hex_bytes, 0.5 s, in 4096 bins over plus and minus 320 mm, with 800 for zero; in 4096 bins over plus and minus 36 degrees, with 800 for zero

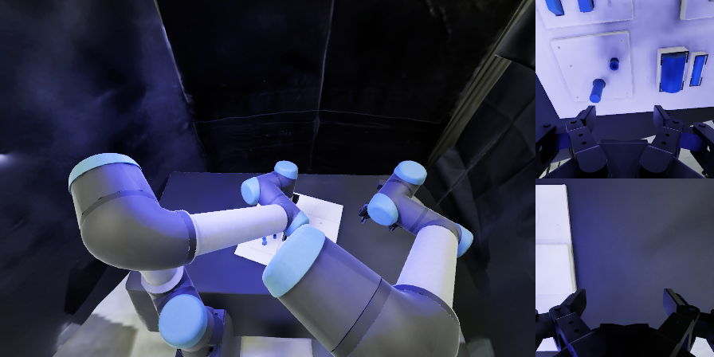R 381 773 435, 0 100 0, 94 0 -35, 85. L 8 826 430, -14 94 -31, 90 -1 -43, 65. Camera 932, -2 76 65, 100 2 0

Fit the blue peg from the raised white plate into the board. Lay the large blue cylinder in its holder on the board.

8008008008008008000006F14E3745865AC59AD009
